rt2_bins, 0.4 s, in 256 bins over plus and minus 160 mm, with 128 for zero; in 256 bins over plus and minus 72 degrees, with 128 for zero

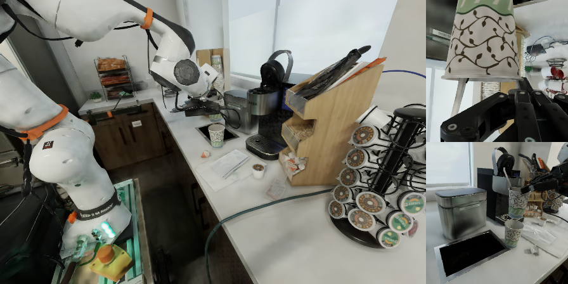R 498 207 275, 44 79 -43, -87 49 -1, 1. Camera 203 -551 483, 34 81 -49, 90 -43 -8

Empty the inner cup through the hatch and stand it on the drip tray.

0 128 127 127 128 130 128 255
